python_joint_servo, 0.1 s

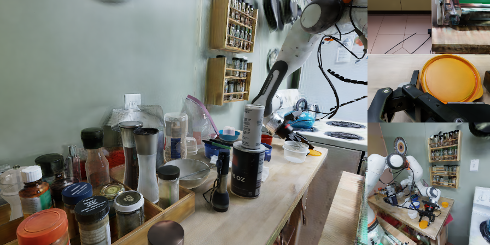R joints -23 40 -6 -112 -21 99 -17, 267 -272 8, -85 0 -52, 0 100 0, 87. Camera 110 721 313, 68 -70 -22, -72 -70 2
arm.servo_j([-0.408, 0.698, -0.098, -1.963, -0.367, 1.721, -0.290])
arm.gripper.move(0.087)

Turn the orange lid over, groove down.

arm.servo_j([-0.410, 0.678, -0.102, -1.993, -0.373, 1.741, -0.286])
arm.gripper.move(0.088)
